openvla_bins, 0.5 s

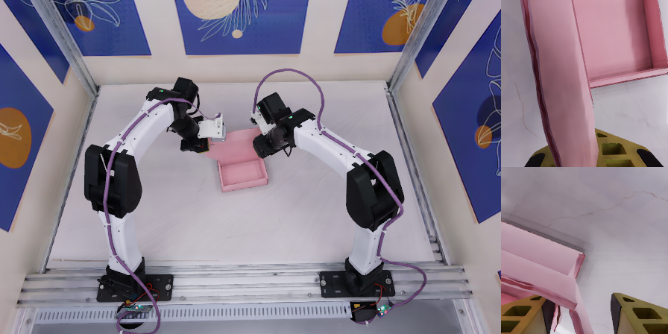R 52 -65 1006, -21 13 97, 84 -48 25, 42. L -135 -60 999, 37 42 83, 2 89 -46, 2. Camera 955, 0 -51 -86

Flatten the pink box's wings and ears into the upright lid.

132 123 130 128 101 75 77 128 128 128 128 128 128 0
